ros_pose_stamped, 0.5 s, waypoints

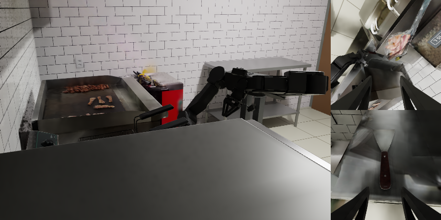R 687 -167 55, 78 -30 -55, -37 -93 -1, 49. L 592 168 487, 47 -25 -85, 88 26 40, 44. Base. Camera 1743 899 995, -67 -66 -34, -71 71 0
right_pose: {position: {x: 0.6875, y: -0.1665, z: 0.0546}, orientation: {x: 0.864, y: -0.165, z: 0.468, w: 0.086}}
right_gripper: {position: 0.0490}
left_pose: {position: {x: 0.5920, y: 0.1677, z: 0.4866}, orientation: {x: 0.605, y: 0.747, z: 0.050, w: 0.271}}
left_gripper: {position: 0.0441}
base: {forward: 0.0000, left: 0.0000, turn_left: 0.000}

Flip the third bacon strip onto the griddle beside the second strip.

right_pose: {position: {x: 0.6853, y: -0.1643, z: 0.0534}, orientation: {x: 0.864, y: -0.165, z: 0.468, w: 0.086}}
right_gripper: {position: 0.0497}
left_pose: {position: {x: 0.5924, y: 0.1676, z: 0.4856}, orientation: {x: 0.600, y: 0.752, z: 0.054, w: 0.269}}
left_gripper: {position: 0.0445}
base: {forward: 0.0000, left: 0.0000, turn_left: 0.001}
